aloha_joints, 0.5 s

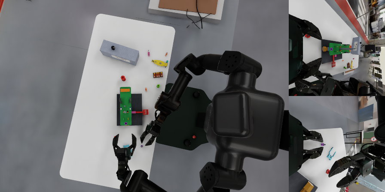R joints -30 -18 73 -102 -29 32 -2, 319 241 44, 28 82 -50, 95 -32 0, 24. L joints -16 52 -20 -101 17 23 -64, 451 198 108, 18 -74 -65, -97 -24 1, 80. Camera 368 57 1193, 2 -11 -99, -98 -22 1
[-0.286, 0.911, -0.345, -1.755, 0.290, 0.395, -1.117, 0.84, -0.517, -0.310, 1.274, -1.778, -0.509, 0.560, -0.027, 0.25]

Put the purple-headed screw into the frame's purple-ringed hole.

[-0.286, 0.911, -0.345, -1.755, 0.290, 0.395, -1.117, 0.85, -0.525, -0.250, 1.285, -1.684, -0.488, 0.528, -0.015, 0.24]
